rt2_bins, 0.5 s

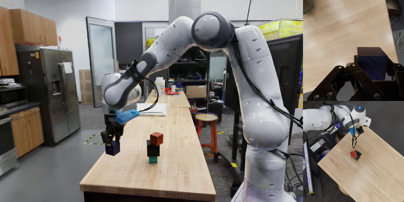R 588 130 142, 2 -1 -100, -22 98 -2, 50. Camera -75 641 529, 63 -75 -20, -77 -64 0

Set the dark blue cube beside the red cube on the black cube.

0 126 27 145 128 128 96 224
